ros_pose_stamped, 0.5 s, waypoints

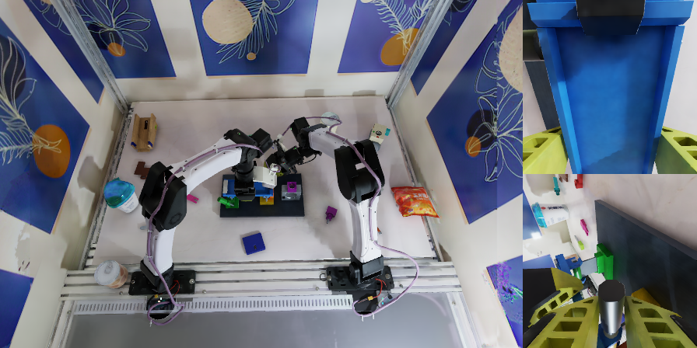R 351 -29 78, -24 84 -49, -1 -51 -86, 17. L 281 41 92, -2 -1 -100, -100 2 2, 60. Camera -169 -15 949, 51 1 -86, -2 -100 -2
right_pose: {position: {x: 0.3509, y: -0.0285, z: 0.0780}, orientation: {x: -0.861, y: -0.058, z: 0.107, w: 0.493}}
right_gripper: {position: 0.0168}
left_pose: {position: {x: 0.2813, y: 0.0408, z: 0.0920}, orientation: {x: 0.699, y: -0.715, z: -0.002, w: 0.009}}
left_gripper: {position: 0.0599}

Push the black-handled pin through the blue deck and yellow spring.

right_pose: {position: {x: 0.3445, y: -0.0268, z: 0.0770}, orientation: {x: -0.861, y: -0.053, z: 0.111, w: 0.493}}
right_gripper: {position: 0.0000}
left_pose: {position: {x: 0.2820, y: 0.0406, z: 0.0918}, orientation: {x: 0.700, y: -0.714, z: -0.005, w: 0.005}}
left_gripper: {position: 0.0194}
